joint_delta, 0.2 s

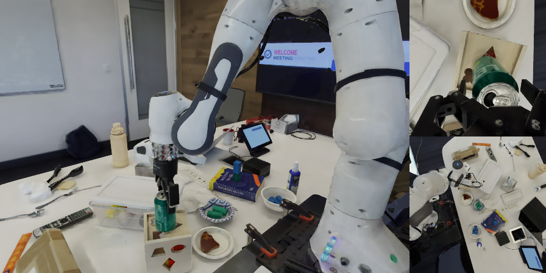R joints 1 20 24 -140 -21 158 -33, 424 231 213, 0 1 -100, -97 26 0, 88. Camera -98 565 661, 69 -64 -34, -67 -74 2

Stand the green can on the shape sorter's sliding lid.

R495496506498504498495500
